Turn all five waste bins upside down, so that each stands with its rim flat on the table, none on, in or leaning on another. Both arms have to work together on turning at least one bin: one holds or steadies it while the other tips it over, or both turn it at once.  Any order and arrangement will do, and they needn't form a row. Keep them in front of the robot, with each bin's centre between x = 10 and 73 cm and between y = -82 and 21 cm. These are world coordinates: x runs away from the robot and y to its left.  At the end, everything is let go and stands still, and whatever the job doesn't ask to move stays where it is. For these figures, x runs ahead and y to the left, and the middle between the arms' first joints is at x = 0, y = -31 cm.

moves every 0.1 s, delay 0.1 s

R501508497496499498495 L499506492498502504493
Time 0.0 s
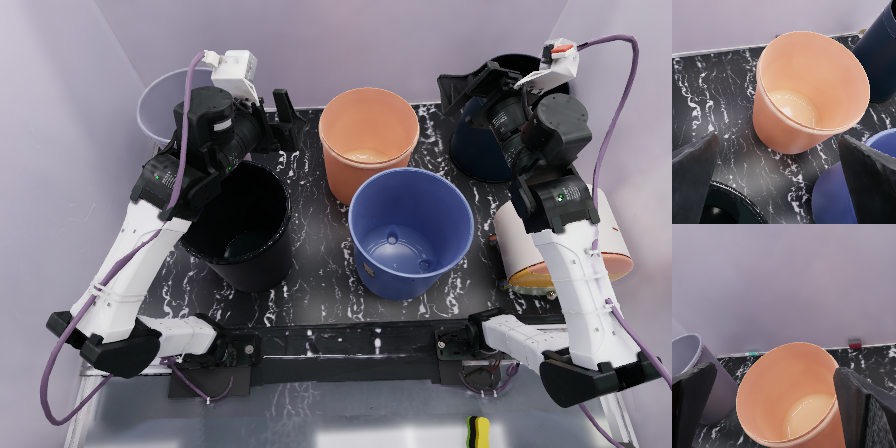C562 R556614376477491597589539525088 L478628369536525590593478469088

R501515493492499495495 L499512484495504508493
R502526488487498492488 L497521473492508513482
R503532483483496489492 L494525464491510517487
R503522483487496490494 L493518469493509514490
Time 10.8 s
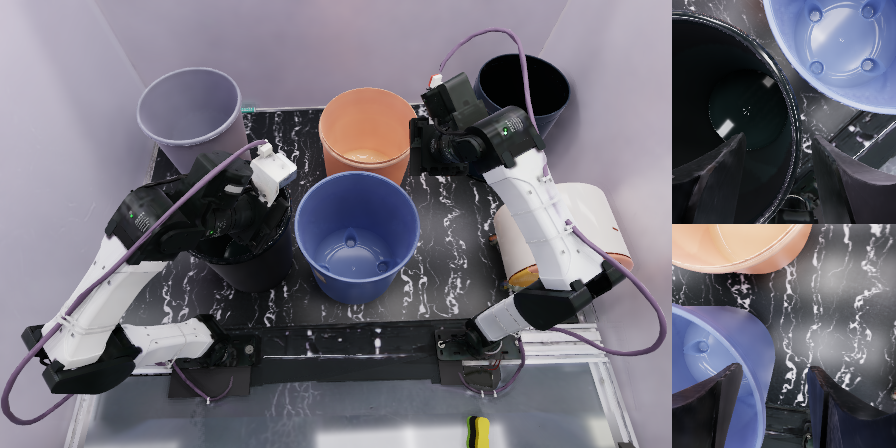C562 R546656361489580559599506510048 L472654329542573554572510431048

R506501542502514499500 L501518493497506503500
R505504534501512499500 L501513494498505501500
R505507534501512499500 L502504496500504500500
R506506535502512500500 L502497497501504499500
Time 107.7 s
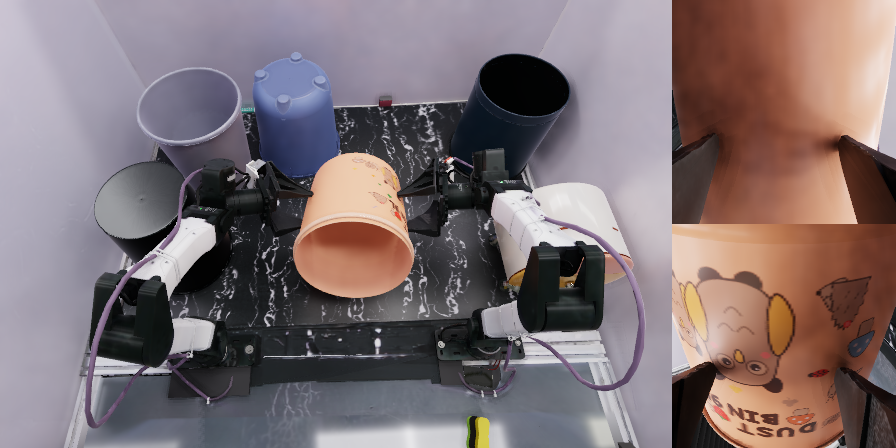C562 R536682351404525512521594474089 L487682354591529531522405524087

R487477483543486507500 L516476468539523493500
R488478485544487505500 L516478467539523494500
R488479486544487504500 L516480466539523496500
R488479487545488504500 L516482466539523497500
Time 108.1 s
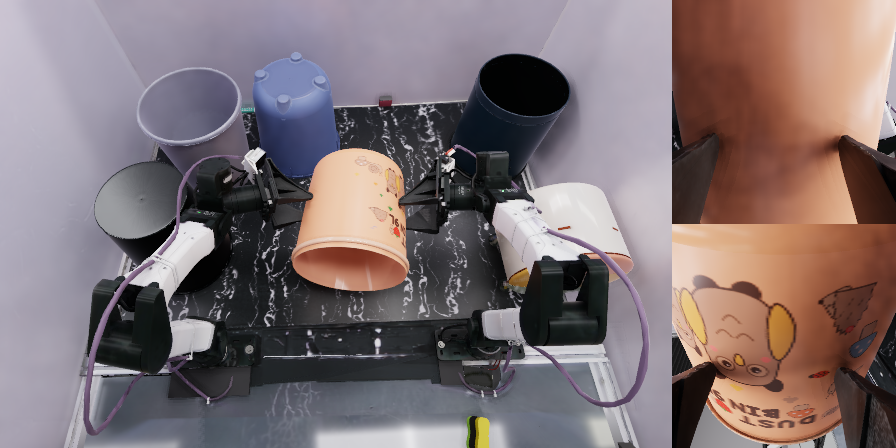C562 R536680348403519513519598503089 L487678353592520533524403494087

R489481487545488503500 L516486466538522497500
R489482488545489502500 L516489467538522498500
R489483489545489502500 L515492467538522499500
R489483489545489501500 L515494468538521500500
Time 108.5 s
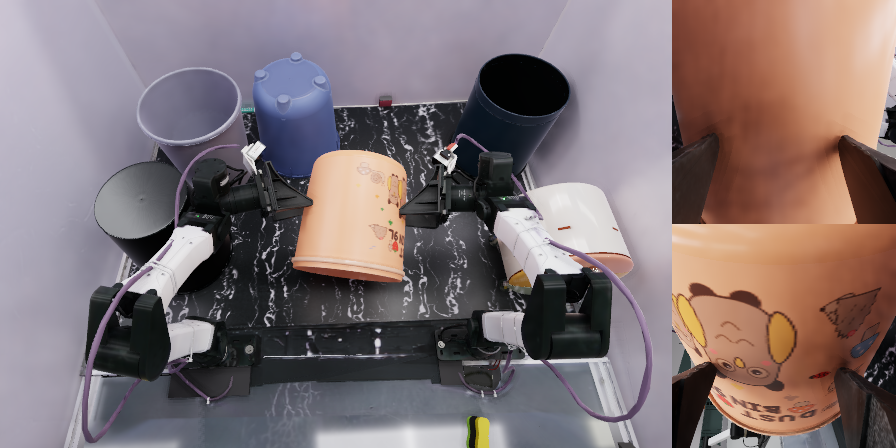C562 R536679347402515513518593531089 L487676352594514531525410465087

R489485489545489501500 L514496468538520500500
R489485488545489501500 L514498470538519500500
R488487487545489501500 L513499472539519501500
R488487486545489500500 L513500474539518501500
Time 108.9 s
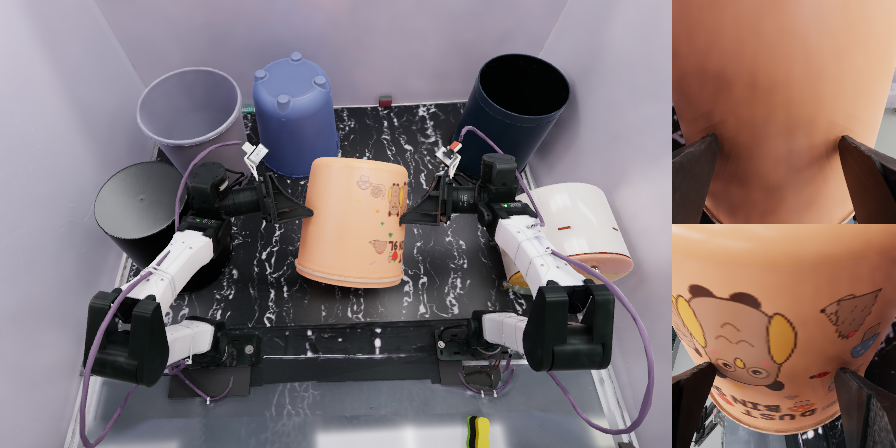C562 R536680346402513514519580557089 L488676349596510527524424440087

R488487486545488500500 L512500474540517501500
R488488486545488499500 L512502474539517501500
R487490486545488500500 L512503475539516501500
R487492485544488500500 L512504477540515501500
